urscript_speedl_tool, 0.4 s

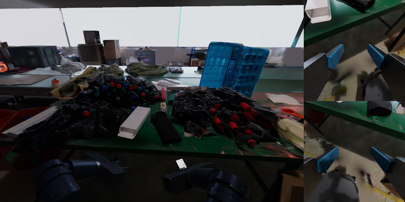R 96 513 354, -23 76 60, 94 1 35, 67. L -132 513 391, 38 70 60, 84 0 -54, 51. Base. Head 0 26. Camera 618, 0 44 90, 100 0 0

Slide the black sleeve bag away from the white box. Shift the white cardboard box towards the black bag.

speedl(in_tool([0.045, 0.000, -0.053, 0.00, 0.00, 0.00]), a=5) # right
rq_move(71) # right
speedl(in_tool([0.048, 0.001, -0.048, 0.00, 0.00, 0.00]), a=5) # left
rq_move(115) # left
set_base([0.000, 0.000, 0.000])
set_head([0.00, 0.00])
